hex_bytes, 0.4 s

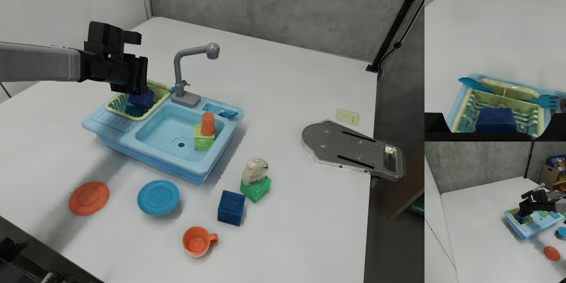R -214 439 621, 18 59 79, 97 0 -22, 42. Camera 566, 1 72 69, 100 -1 0

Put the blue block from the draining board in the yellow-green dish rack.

7FF8048067FC7F6804002
